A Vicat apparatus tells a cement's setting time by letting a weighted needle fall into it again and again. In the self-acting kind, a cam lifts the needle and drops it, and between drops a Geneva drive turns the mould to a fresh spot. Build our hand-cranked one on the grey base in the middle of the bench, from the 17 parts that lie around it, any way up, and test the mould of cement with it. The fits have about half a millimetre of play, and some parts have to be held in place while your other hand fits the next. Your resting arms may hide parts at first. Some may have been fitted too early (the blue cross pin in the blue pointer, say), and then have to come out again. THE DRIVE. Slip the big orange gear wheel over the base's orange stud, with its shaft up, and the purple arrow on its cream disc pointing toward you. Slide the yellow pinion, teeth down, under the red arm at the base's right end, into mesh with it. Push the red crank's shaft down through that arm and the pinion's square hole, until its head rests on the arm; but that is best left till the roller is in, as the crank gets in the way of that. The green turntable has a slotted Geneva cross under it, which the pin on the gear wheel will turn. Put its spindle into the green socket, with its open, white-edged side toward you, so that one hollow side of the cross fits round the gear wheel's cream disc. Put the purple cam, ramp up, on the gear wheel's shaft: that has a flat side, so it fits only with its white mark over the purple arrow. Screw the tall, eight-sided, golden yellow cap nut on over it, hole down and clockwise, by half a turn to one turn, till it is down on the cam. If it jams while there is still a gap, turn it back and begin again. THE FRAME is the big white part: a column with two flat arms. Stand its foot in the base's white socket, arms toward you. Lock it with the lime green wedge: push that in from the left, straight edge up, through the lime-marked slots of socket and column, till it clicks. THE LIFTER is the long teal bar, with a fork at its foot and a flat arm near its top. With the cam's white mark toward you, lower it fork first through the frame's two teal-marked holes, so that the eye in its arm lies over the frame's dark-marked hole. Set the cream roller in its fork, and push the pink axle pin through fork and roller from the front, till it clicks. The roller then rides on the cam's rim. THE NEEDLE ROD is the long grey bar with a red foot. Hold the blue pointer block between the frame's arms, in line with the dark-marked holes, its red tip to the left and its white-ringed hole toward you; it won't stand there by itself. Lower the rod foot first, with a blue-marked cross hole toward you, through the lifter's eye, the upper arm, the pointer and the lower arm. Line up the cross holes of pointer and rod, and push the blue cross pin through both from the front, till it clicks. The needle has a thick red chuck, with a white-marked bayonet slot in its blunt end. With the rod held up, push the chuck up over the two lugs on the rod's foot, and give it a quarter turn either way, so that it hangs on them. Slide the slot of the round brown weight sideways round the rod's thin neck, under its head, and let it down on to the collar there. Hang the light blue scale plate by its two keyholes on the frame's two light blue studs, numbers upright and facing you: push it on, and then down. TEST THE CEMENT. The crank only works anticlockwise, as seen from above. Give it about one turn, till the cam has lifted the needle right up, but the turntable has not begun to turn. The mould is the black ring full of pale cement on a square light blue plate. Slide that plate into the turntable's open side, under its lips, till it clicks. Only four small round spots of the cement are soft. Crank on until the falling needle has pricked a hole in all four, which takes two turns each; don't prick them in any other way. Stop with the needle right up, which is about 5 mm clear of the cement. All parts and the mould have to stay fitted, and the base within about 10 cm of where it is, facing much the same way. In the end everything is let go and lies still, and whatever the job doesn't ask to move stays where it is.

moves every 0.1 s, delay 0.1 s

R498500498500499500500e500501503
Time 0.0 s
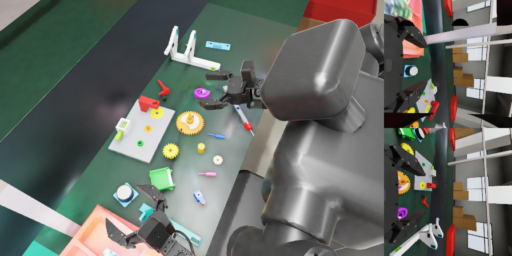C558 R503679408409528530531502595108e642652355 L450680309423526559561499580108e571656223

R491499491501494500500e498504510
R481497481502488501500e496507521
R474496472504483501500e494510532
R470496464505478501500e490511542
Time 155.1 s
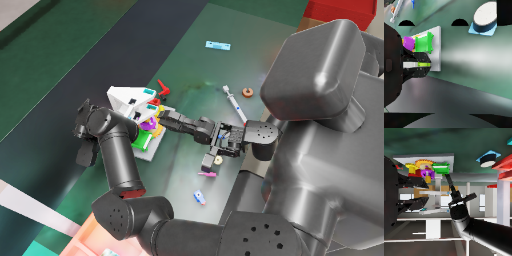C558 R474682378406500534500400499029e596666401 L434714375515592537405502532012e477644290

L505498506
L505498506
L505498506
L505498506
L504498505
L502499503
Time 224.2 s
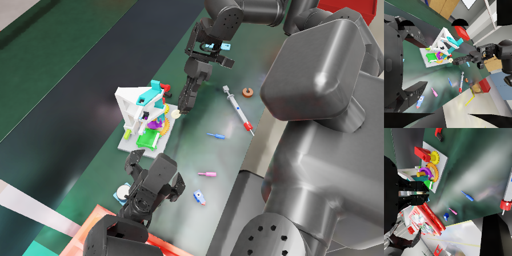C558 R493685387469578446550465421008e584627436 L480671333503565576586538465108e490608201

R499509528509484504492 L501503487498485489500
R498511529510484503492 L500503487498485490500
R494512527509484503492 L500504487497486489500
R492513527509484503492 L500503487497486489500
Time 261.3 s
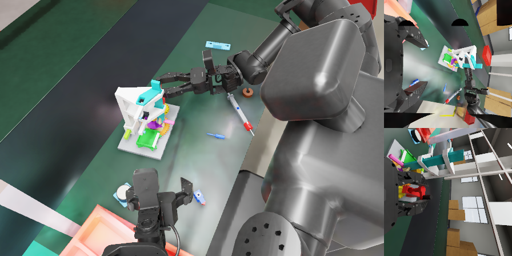C558 R468685413402518496497506600048e594625437 L480674320492572569599499512108e499600195

R500504499
R500502499
hold
hold
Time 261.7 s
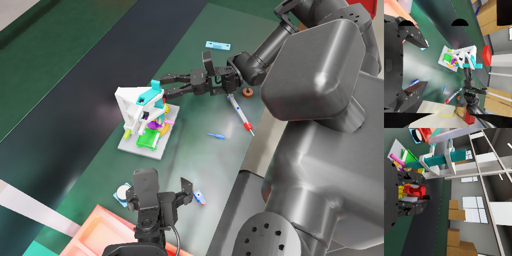C558 R468686413402518496497506600048e593626436 L480674320492572569599499512108e499600195

hold
R500504500
R500508500
R501511499
R501512500
R500512500
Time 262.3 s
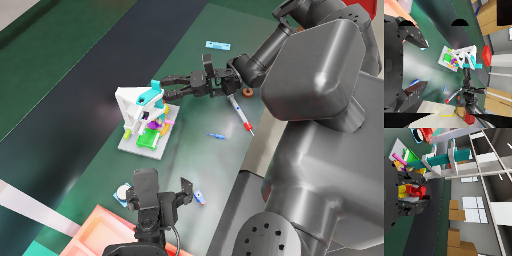C558 R468690413402518496497506600048e592627436 L480674320492572569599499512108e499600195

R500511500
R500506499
R500508499
R501510500
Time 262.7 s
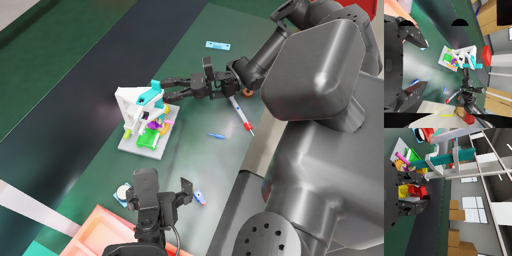C558 R468691413401517496497506600048e590629435 L480674320492572569599499512108e499600195

R501512500
R501514499
R502516499
R502515499500500497490
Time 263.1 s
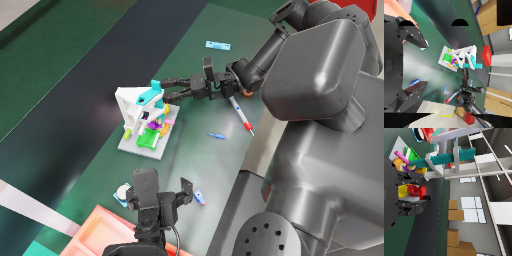C558 R467692413401515496497506600048e590630435 L480674320492572569599499512108e499600195

R503514499500500496490
R504513499500500496490
R504513499500500497490
R504513499500500497490
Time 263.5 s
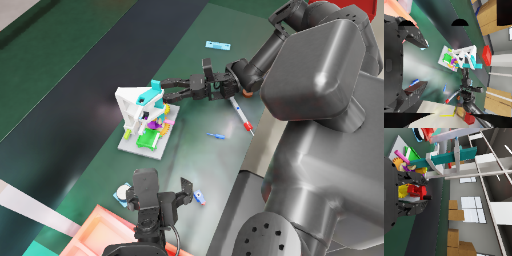C558 R467692413401515496497506600048e589631434 L480674320492572569599499512108e499600195

R504513499500500496490
R504513499500500496490
R504513499500500497490
R504513499500500497490
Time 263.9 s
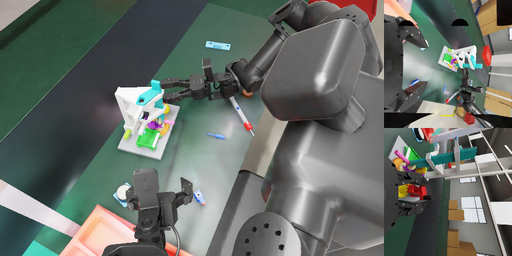C558 R467692413401515496497506600047e589631434 L480674320492572569599499512108e499600195

R504513499500500496490
R504513499501500496490
R504513499501500497490
R504513499500500497490
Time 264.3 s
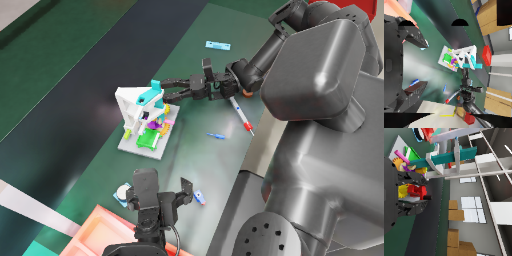C558 R467692413401515496497506600047e589631434 L480674320492572569599499512108e499600195

R504513499500500497490
R503505499
R502497499
R501492500
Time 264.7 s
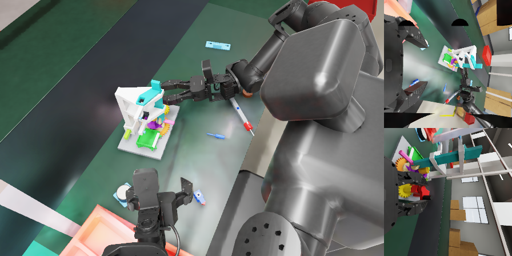C558 R468695413402519496497505600048e589631434 L480674320492572569599499512108e499600195

R501489500
R501491499
R499494499
R499495499
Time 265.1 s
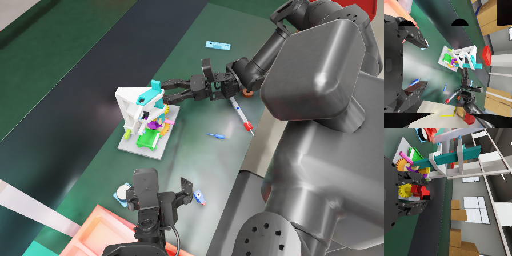C558 R469694413402520496497505600047e590630435 L480674320492572569599499512108e499600195

R500495500
R500495500
R499495501
R499495500
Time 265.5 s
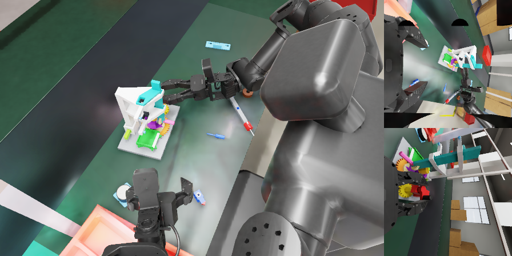C558 R469694413402519496497505600047e590630435 L480674320492572569599499512108e499600195

R498495500
R499496500
R499497500
R499497500
R499497500
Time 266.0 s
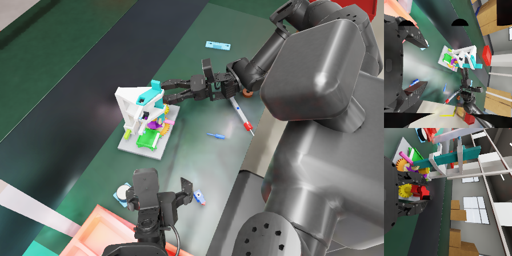C558 R469694413402519496497505600047e590630435 L480674320492572569599499512108e499600195

R499497500
R499497500
R499497500
R499497500
R499497500
R499497500
R499498500
R499498500
R499498500
R500498500
R500498500
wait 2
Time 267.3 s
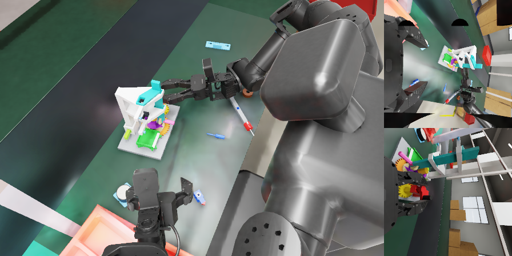C558 R469694413402518496497506600047e590630435 L480674320492572569599499512108e499600195

hold
R500504500
R500507500
R500506499
R500504499
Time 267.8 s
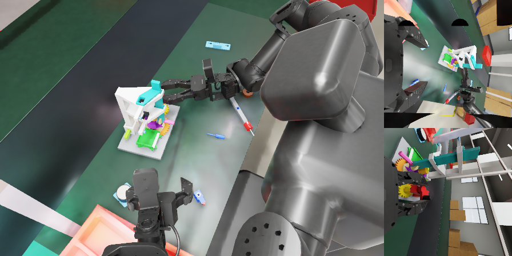C558 R468694413402517496497505600047e590631435 L480674320492572569599499512108e499600195

R500503500
R500503500
R500503500
R500503500
R500503500
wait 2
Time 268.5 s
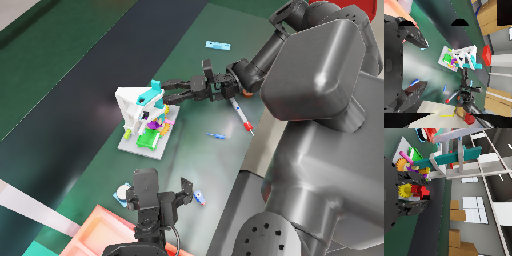C558 R468695413402518496497505600047e589631434 L480674320492572569599499512108e499600195

hold
R500502499
R500504499
R501504500
R501503500
R501503500
R501503500
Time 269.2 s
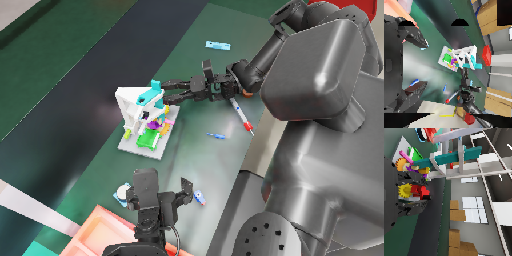C558 R468695413402517496497505600048e589631434 L480674320492572569599499512108e499600195

R501503500
R501503500
R501503500
R501503500
R501503500
R501503500
R501503500
R501503500
R501503500
R501503500500500499516
R501503500500500499516
R501502500500500499514
R501500501500501500507
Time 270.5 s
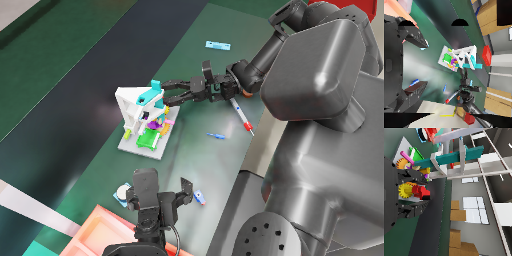C558 R468696412402518496497506600060e589631434 L480674320492572569599499512108e499600195

hold
hold
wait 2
R505498500
R511497501
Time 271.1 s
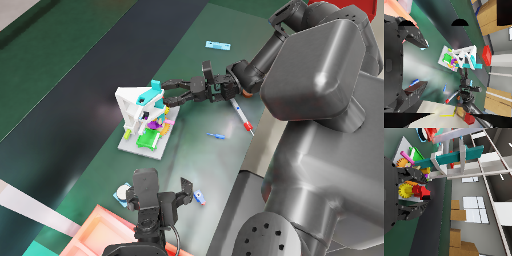C558 R469695412402518496497506600062e590631434 L480674320492572569599499512108e499600195

R513498502
R512499502
R510499501
R509500501
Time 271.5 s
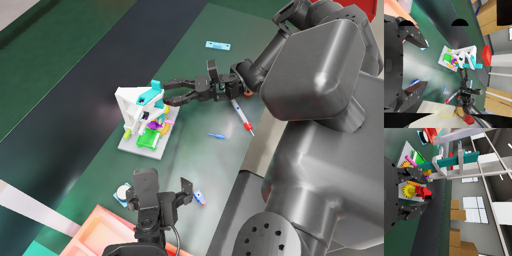C558 R473695413402518496497506600062e592630435 L480674320492572569599499512108e499600195

R508500501
R508499501
R508499501
R505499501
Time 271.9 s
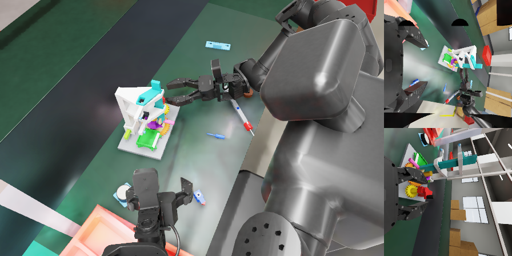C558 R476694413402518496497506600062e594629435 L480674320492572569599499512108e499600195

R502500501
hold
hold
hold
R509501502504493497479
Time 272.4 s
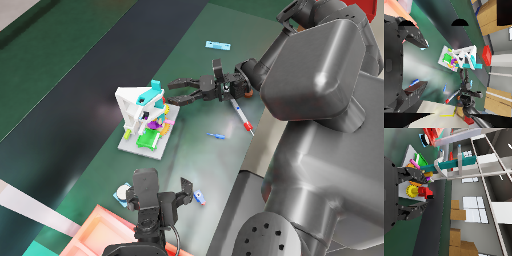C558 R477694413402518496497506600062e596627436 L480674320492572569599499512108e499600195

R517502503508486495479
R520500510510486495483
R519500508511486495493
R519500508511485495500
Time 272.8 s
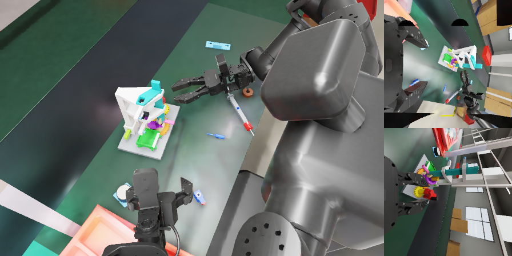C558 R484695412406526480478496598043e601622437 L480674320492572569599499512108e499600195

R519499508510485495500
R518500509510486495500
R518499508510486495500
R517498508510485495500
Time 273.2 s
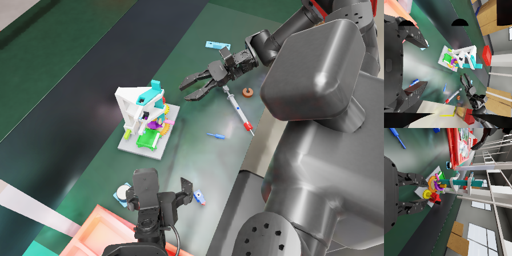C558 R493697413415538463455486588042e607615438 L480674320492572569599499512108e499600195

R517498509510485495500
R516498510511485496500
R517498509511485496500
R517499509510486495500
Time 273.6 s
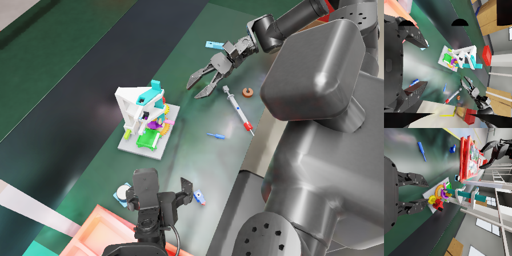C558 R503698415431552449432478570042e610610437 L480674320492572569599499512108e499600195

R516498508510486495500
R516498508510485496500
R516498508510485496500
R517499508510485496500
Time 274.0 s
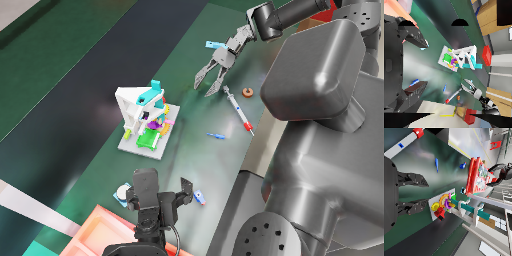C558 R510698416446563444418476552042e611608437 L480674320492572569599499512108e499600195

R516498508510485496500
R516498507510485495500
R516498507510485496500
R516498507510485496500
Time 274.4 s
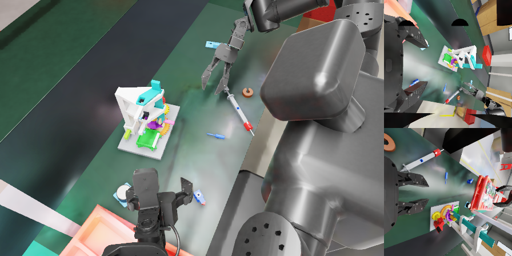C558 R520699419467576444406477525042e611607438 L480674320492572569599499512108e499600195

R517499507510485495500
R515498506510485496500
R515498504509484496500
R516499503509484495500
